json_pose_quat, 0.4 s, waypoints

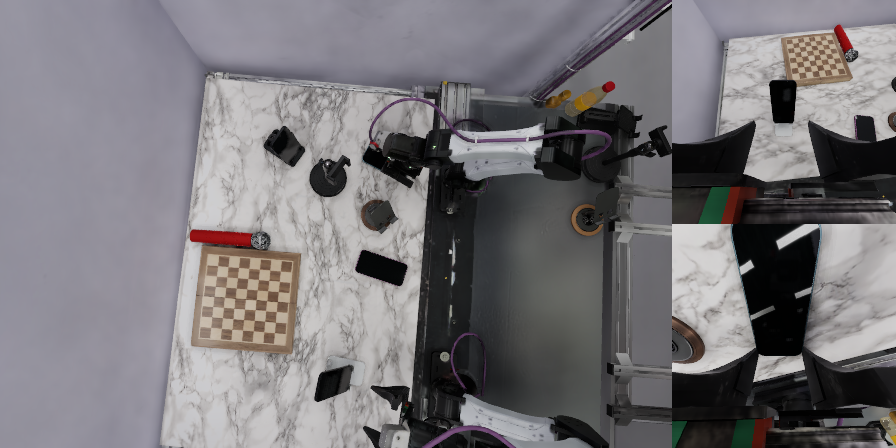R 144 -323 16, 24 -10 -96, -37 -93 0, 71. L 227 288 241, 92 -10 -38, -11 -99 -1, 87. Camera 333 -54 1054, 1 -8 -100, -100 -8 0
{"right": {"position": [0.144, -0.323, 0.016], "rotation": [0.027, 0.974, -0.184, 0.131], "gripper": 0.071}, "left": {"position": [0.227, 0.288, 0.241], "rotation": [0.026, 0.829, -0.047, 0.557], "gripper": 0.087}}

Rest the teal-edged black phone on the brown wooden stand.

{"right": {"position": [0.149, -0.326, 0.028], "rotation": [0.035, 0.972, -0.183, 0.143], "gripper": 0.030}, "left": {"position": [0.226, 0.288, 0.240], "rotation": [0.029, 0.829, -0.051, 0.556]}}
